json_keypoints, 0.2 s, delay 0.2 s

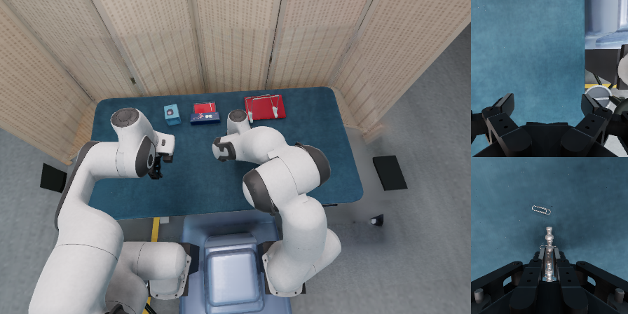R 511 -52 47, 0 -1 -100, -98 20 0, 10. L 334 242 312, -1 -1 -100, -100 3 1, 85. Camera 5 -21 1149, 39 -2 -92, -2 -100 2
{"right": {"points": [511.1, -51.7, 167.2, 525.3, -55.2, 47.2, 496.2, -49.4, 47.2]}, "left": {"points": [334.5, 242.9, 432.5, 281.4, 243.4, 312.8, 386.3, 240.4, 312.2]}}

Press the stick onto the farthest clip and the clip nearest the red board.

{"right": {"points": [511.2, -52.3, 147.8, 521.2, -54.6, 27.9, 501.6, -50.7, 27.8]}}
